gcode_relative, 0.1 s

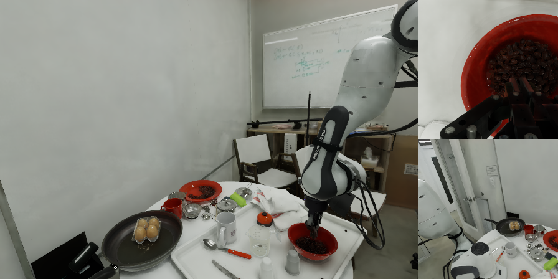R 468 -177 64, 0 1 -100, 21 98 1, 8. Camera 422 545 606, 53 -81 -24, -84 -54 -6

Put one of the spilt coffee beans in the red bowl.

G91 G1 X0.3 Y1.0 Z-2.3 A0.0 B0.0 C0.0 S0.0
